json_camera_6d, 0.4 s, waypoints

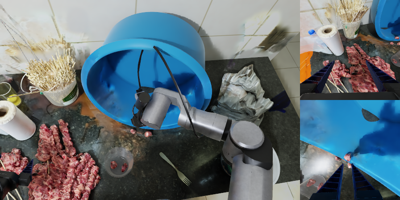R -26 96 925, -21 20 96, 92 -28 26, 26. L -451 199 701, 0 -46 89, 98 15 8, 103. Camera 959, 12 -45 -89
{"right": {"position": [-0.026, 0.096, 0.925], "rotation": [-0.315, -0.941, 0.124, 0.924, -0.275, 0.264], "gripper": 0.026}, "left": {"position": [-0.451, 0.199, 0.701], "rotation": [0.174, -0.872, -0.458, 0.985, 0.155, 0.079], "gripper": 0.103}}

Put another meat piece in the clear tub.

{"right": {"position": [-0.036, 0.104, 0.963], "rotation": [-0.315, -0.941, 0.127, 0.925, -0.274, 0.262], "gripper": 0.039}, "left": {"position": [-0.451, 0.199, 0.701], "rotation": [0.174, -0.872, -0.458, 0.985, 0.155, 0.079], "gripper": 0.103}}
